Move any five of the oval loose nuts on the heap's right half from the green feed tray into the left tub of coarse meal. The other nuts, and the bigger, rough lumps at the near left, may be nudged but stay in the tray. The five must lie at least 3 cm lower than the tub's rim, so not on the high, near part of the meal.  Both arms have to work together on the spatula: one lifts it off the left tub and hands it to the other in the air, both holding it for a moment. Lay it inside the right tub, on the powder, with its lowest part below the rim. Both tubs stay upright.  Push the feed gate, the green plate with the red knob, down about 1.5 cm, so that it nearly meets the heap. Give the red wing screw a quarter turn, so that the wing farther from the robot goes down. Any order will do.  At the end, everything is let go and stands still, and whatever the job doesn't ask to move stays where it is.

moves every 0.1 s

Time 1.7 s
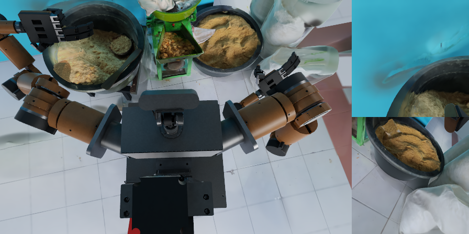C575 R629775395497561579400501495150e637768303 L364717419497565576585461536151e320737364

R497499505500496498500 L500500505503501505500
R494498511500492495500 L501501509506502509500
R487498519500485490500 L501500516512505517488
R480497525499478486500e531490503 L500500523518507525488e480467503
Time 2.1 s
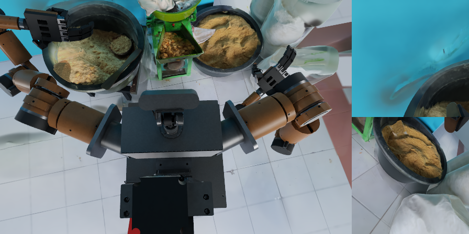C575 R624774402489562578404512477150e644766305 L364717425490551585593475526139e317730365

R481497523499476481500e540485505 L498498524519508528491e478461502
R483498519500475479500 L497499523518510530491
R488496515501476477500 L498496524518512530491
R494493511502477475500 L498495524518513529491
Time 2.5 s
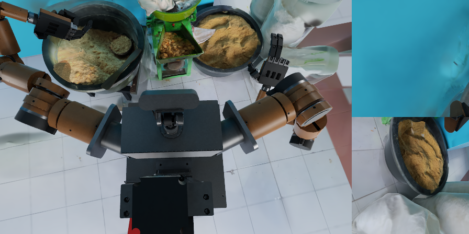C575 R617772409481565574424537447150e661758309 L363716435488522597599511510122e310715366

R497491507502477475500 L499495524518515528489
R499490505502477475500 L501496525518517527490
R501490502501478475500 L502498525517518527490
R502489499500478475500 L502500524516518527489
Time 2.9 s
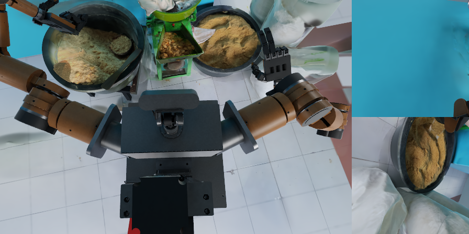C575 R615768411482571568472563427150e684734322 L364713448517491598582557491100e307694366

R506485499499479475500 L502501523515519527490
R511481499498481474500 L503503522514519527490
R513478498496484476500 L505504520513519527491
R513476497495487479500 L507506519512521528491
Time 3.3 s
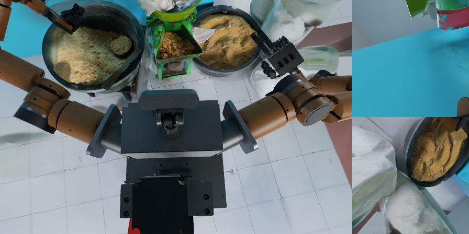C575 R620759410491578561516562423150e692699335 L366714458553486584546588486081e309680366

R511479497493490480483 L509507518511522528491e512480507
R510483497491493480483 L512508516511522527492e513483508
R505485504491497482481 L514508515510522527487
R500487511491500483481 L514507514510522527487
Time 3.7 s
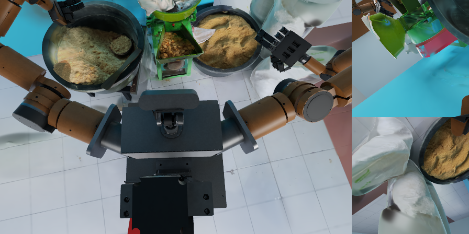C575 R623750412510585552536546419115e676663358 L372717466581504558500600493060e315671369

R496481522495502484482 L514507513510523526500
R494472534501504485482 L515507512510523527500
R487468544504506488481 L515506511510523526500
R481468551506507488480 L516506509509524526500
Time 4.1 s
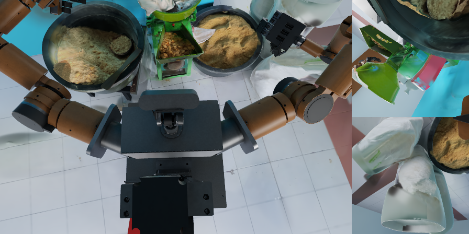C575 R620740426529581551538539416077e650644368 L378720471590531532464592512060e320666370

R472472552507507491482 L517506507509525526500
R464478550506508494483 L517507505509525525500
R461485545504510498484 L517507503509525524500
R458489542503511501483 L518509500509526524500
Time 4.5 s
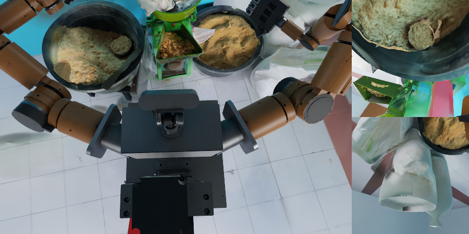C575 R603729451545573551527544414042e631637369 L386723473574568501440565547060e323663371

R458494534503512504491 L519509498509526523500
R458497527503511506491 L519510496508526523500
R461500520501511507500 L519510494508527523500
R461500515502512509500 L520510492509528522500e498502500
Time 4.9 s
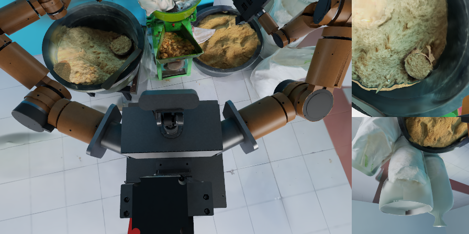C575 R586727462547575546505549413033e618639375 L395727471540591486449535579060e324662371

R466501510503513509500 L520509490509529520500e497501499
R469503506502513509500 L519508488509529519500
R472503500502514509500 L519507486509529517500
R474502495503515508500 L519507484509530516500
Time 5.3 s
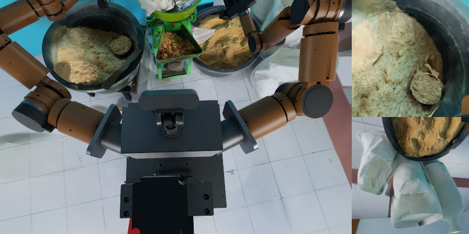C575 R574726464546580539478552418033e603646380 L405731465504599489485511598060e325660370

R477502487503515508500 L517507480508531514500
R478502480503515508500e468517505 L516507476506531512500
R476500468502514507500 L514509472505531510500
R472498458501513506500 L515511467503532508500
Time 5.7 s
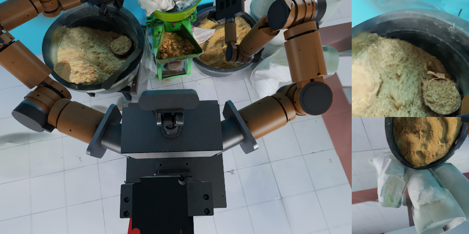C575 R565725453545584531453552429032e588652379 L413734454484599502534504594060e329655370

R469496451500509504500 L512512464501531506500
R465495444499505504500 L511512461500530505500
R462497445498501505500 L511511460500530503500
R459500447497497505500 L511511458500530501500
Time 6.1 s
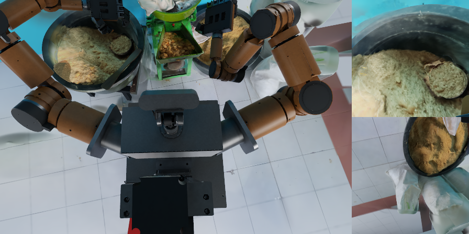C575 R551723429541587527445547431032e574653372 L419739435481597511574507567059e332660375

R454505454494494508500 L511509455499531500500
R448510461492491511500 L511507453499532500500
R446512468491489513500 L512505452499533498500
R443514473490488515500 L513503449499535496500
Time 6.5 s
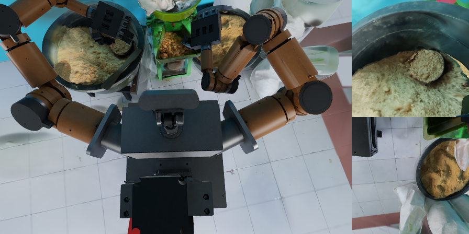C575 R531727414524595520448530420032e568653368 L424741417489598517596506527059e337667381

R442510477489488516500 L513501448498535494500e523528520
R442507479489487517500 L512499448497535492500e528529519
R453503483491490515500 L509497452496533490500
R463501486493492511500e503509510 L506497455495531489500
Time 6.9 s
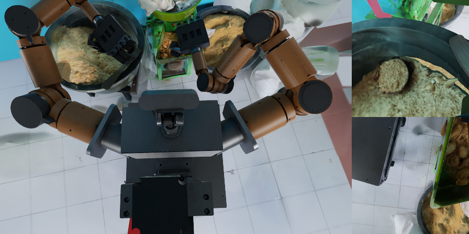C575 R507730404497600506460505409032e569654369 L429740394511598515596493473059e349678389

R474500491496494507500e502509510 L504499468496522491500
R485500494497497505500 L501499483497512495500
R492500496498499503500 L500499492499505497500
R499500499
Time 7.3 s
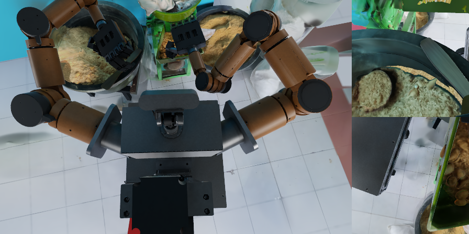C575 R499730401488599501465497406032e569656372 L430739384524597507586482452059e356684392

hold
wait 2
L500501500
L500502501
L499502501
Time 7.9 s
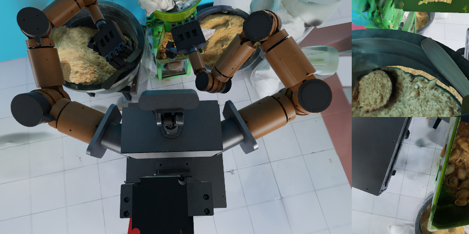C575 R499730401489599500465496406032e569656372 L430740385524597507586482453059e356684392

L499503500
L500503500e506496500
L500502501e507496500
L499502501
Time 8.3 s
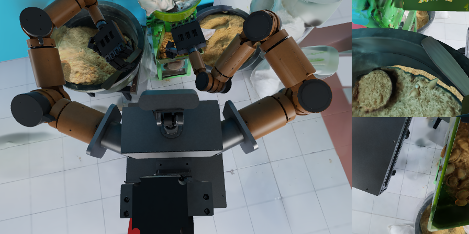C575 R499730400489599500465496406032e569656372 L430741385524597507586482453059e357683392

L499502500
L499502500
L499503501
L499503501
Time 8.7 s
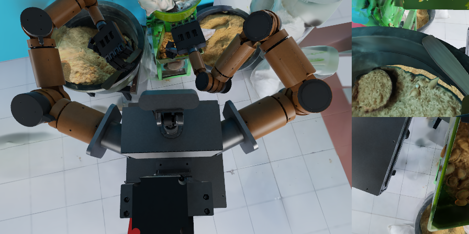C575 R499730400489599500465496406032e569656372 L429742385524597507586482453059e357684392

L500502500
L500502500
L499503501
L499503501500501501500
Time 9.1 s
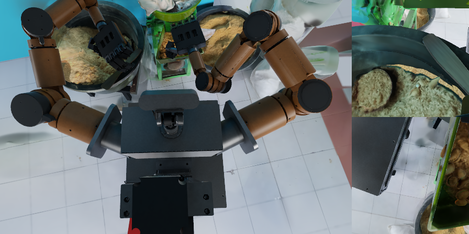C575 R499730400489599500465496406032e569656372 L429743385524597507586483452059e357685392

L500502501
L500502501
L499502500
L499503500
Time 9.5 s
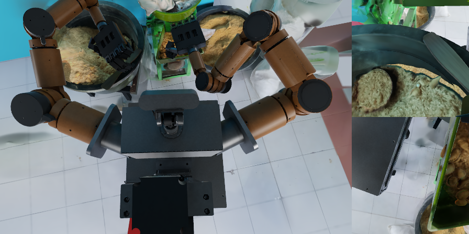C575 R499730400489599500465496406032e569656372 L429743385523597507586483452059e358685392

L500503501
L500502501
L499502500
L499502500
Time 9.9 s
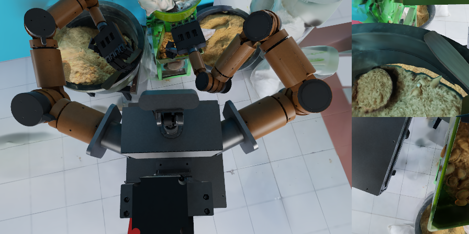C575 R499730400489599500465496406032e569656372 L429744386523597507586483452059e358686392

L500502501
L500503501
L499503500
L499502500
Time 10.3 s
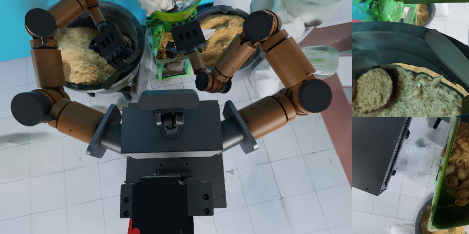C575 R499730400489599500465496406032e569656372 L429745386523597507586483452059e359687393

L499502501
L499503501
L500503500
L500502500
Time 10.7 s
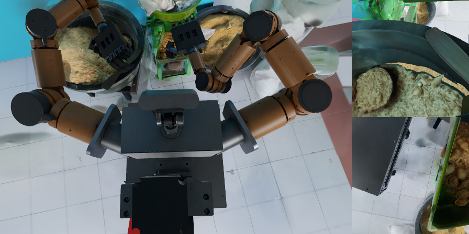C575 R499730400489599500465496406032e569656372 L428746386523597507586483452059e359687393

L499502500
L500503500
L500503500
L500502500
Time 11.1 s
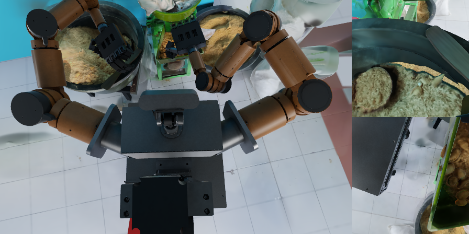C575 R499730400489599500465496406032e569656372 L428747386523597507586483452059e359688393

L500502500
L500503500
L500503500
L500502500
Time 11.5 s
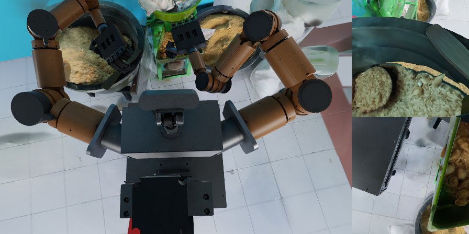C575 R499730400489599500465496406032e569656372 L428748386523597507586483452059e359688393

L500502501
L499503500
L500503500
L500502500
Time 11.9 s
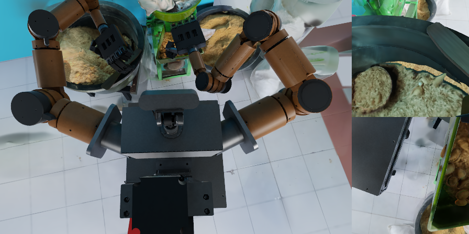C575 R499730400489599500465496406032e569656372 L428749386523597507586483452059e359689393

L500502500
L500500500
hold
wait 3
L501501499500500500487
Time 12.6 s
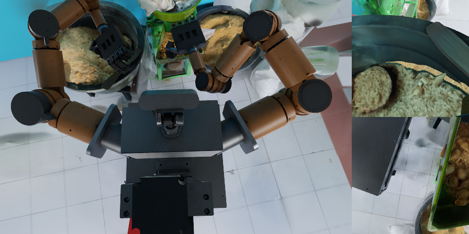C575 R499730400489599500465496406032e569656372 L428749386523597507586483452053e359689393

L502502498500500500487
L501501498500500500490
L501501498500500500489
hold
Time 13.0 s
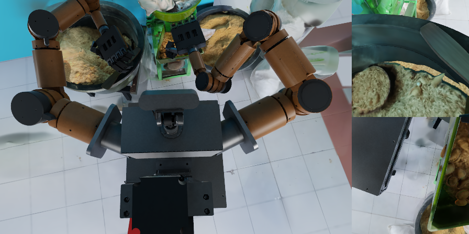C575 R499730400489599500465496406032e569656372 L429750385523597507586483452035e360689393

hold
L502500507
L504500513
L502501516
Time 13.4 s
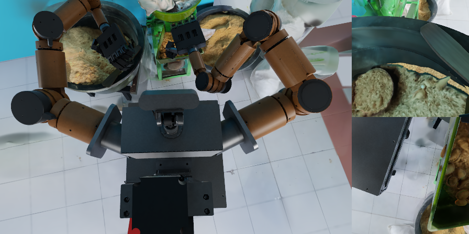C575 R499730400489599500465496406032e569656372 L429750390523597507586483452036e363692393

L500502518
L497502516
L495502514
L498501507500500500510
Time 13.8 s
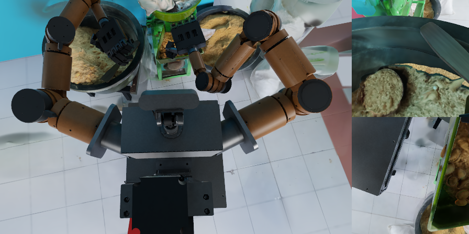C575 R499730400489599500465496406032e569656372 L427750396523597507586483452039e370700393

L500501501500500500510
hold
hold
hold
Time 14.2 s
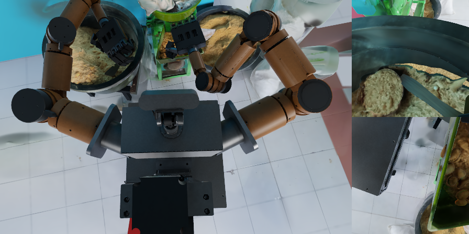C575 R499730400489599500465496406032e569656372 L427751396523597507586483452046e370700393

hold
hold
L499500501500500500508
L498500502500500500508
